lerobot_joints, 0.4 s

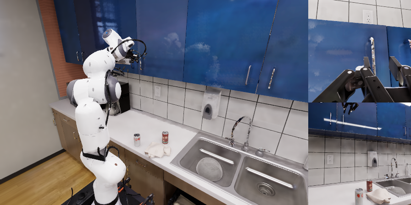R joints -3 -5 34 -87 -23 134 28, 609 331 698, 82 14 -56, -17 99 -1, 36. Camera -327 -530 856, 75 55 -37, 59 -81 0
{"j1.pos": -2.6, "j2.pos": -5.4, "j3.pos": 33.9, "j4.pos": -86.8, "j5.pos": -23.1, "j6.pos": 134.1, "j7.pos": 28.4, "grip.pos": 42}

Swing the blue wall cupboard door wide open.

{"j1.pos": -2.5, "j2.pos": -2.3, "j3.pos": 34.5, "j4.pos": -82.3, "j5.pos": -23.5, "j6.pos": 133.5, "j7.pos": 27.6, "grip.pos": 42}
